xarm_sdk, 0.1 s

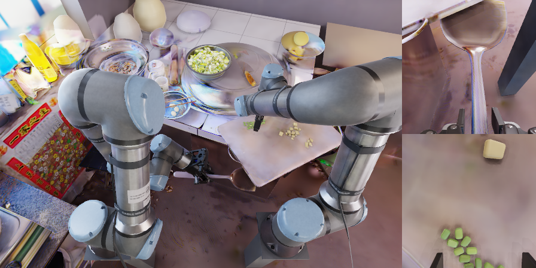R 498 -290 25, -6 2 -100, -94 34 6, 87. L 250 -62 -27, -8 -63 -78, -99 13 0, 34. Camera -193 -28 940, 57 1 -82, 0 -100 -1
right.set_servo_cartesian([498.3, -290.3, 24.8, 176.4, -0.1, -110.2])
right.set_gripper_position(847)
left.set_servo_cartesian([250.4, -61.6, -27.3, -179.6, -39.1, -97.4])
left.set_gripper_position(326)

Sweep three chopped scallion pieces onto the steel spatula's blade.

right.set_servo_cartesian([488.6, -287.1, 16.6, 176.3, -0.2, -110.1])
right.set_gripper_position(850)
left.set_servo_cartesian([250.4, -61.6, -27.3, -179.8, -39.0, -97.4])
left.set_gripper_position(0)
